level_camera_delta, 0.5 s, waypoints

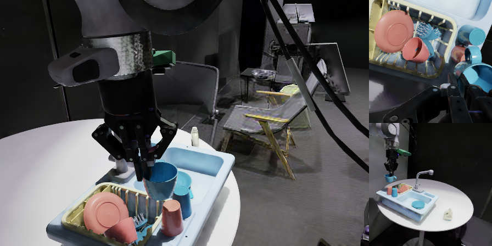R -66 268 382, 10 99 0, 99 -10 -12, 5. Camera 497, 0 43 90, 100 0 0

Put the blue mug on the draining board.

R482545453500493501495
